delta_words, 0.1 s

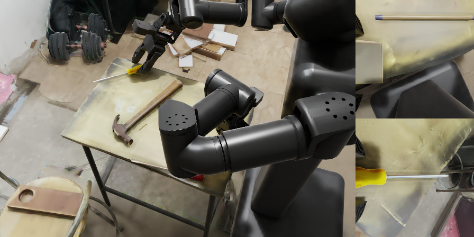R -159 1001 941, -59 78 -22, -36 0 93, 56. L 188 1021 613, 12 98 13, 74 0 -68, 75. Camera 1023, 0 82 57, 100 0 0

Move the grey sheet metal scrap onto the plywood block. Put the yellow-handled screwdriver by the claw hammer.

R right 1 down 6 near 1 tipaway 0 close 1 L right 2 down 4 tipaway 0 close 1
